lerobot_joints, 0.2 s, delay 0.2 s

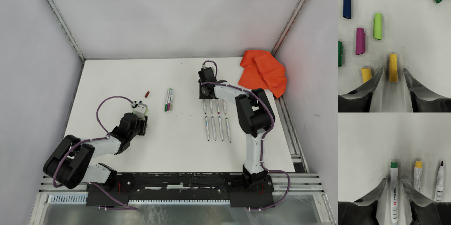R joints 21 119 79 -16 14 17, 459 -148 22, 60 0 -80, 1 -100 0, 21. L joints -27 78 17 26 -6 -4, 288 174 27, 77 -29 -56, -35 -94 0, 22. Camera -165 10 949, 49 3 -87, 1 -100 -3
{"right_j1.pos": 21.4, "right_j2.pos": 118.5, "right_j3.pos": 79.1, "right_j4.pos": -15.7, "right_j5.pos": 13.5, "right_j6.pos": 17.3, "right_grip.pos": 25, "left_j1.pos": -27.0, "left_j2.pos": 77.5, "left_j3.pos": 17.2, "left_j4.pos": 25.6, "left_j5.pos": -6.3, "left_j6.pos": -3.6, "left_grip.pos": 26}

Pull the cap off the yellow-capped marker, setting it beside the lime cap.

{"right_j1.pos": 21.4, "right_j2.pos": 115.6, "right_j3.pos": 83.5, "right_j4.pos": -23.4, "right_j5.pos": 13.5, "right_j6.pos": 17.4, "right_grip.pos": 25, "left_j1.pos": -27.1, "left_j2.pos": 68.2, "left_j3.pos": 22.5, "left_j4.pos": 10.9, "left_j5.pos": -6.5, "left_j6.pos": -3.5, "left_grip.pos": 25}
